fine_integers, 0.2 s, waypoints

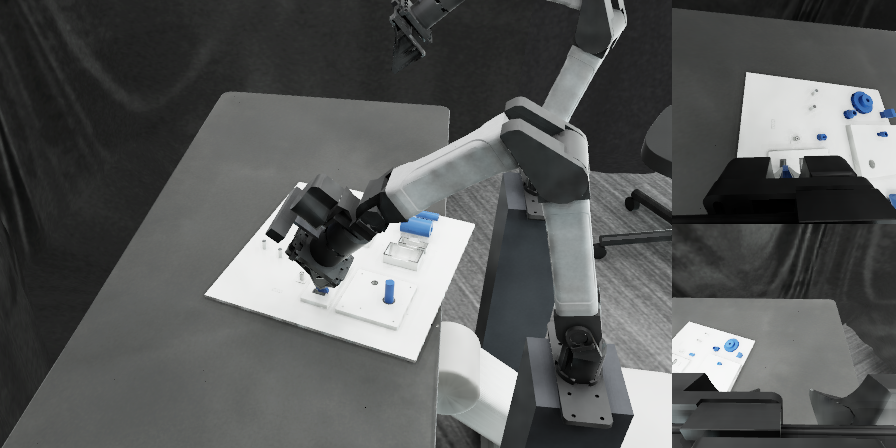R 317 -360 228, 74 4 -67, 2 -100 -4, 74. L 414 138 41, 52 -35 -78, -28 -93 23, 7. Camera 287 999 829, 9 -79 -61, -99 -12 0
31750,-35952,22834,-28317,-61,-12614,7400,41392,13783,4051,26867,-2809,8392,699

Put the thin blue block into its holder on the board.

31744,-35923,22833,-28314,-59,-12612,7400,41506,13918,3854,26884,-2795,8331,0
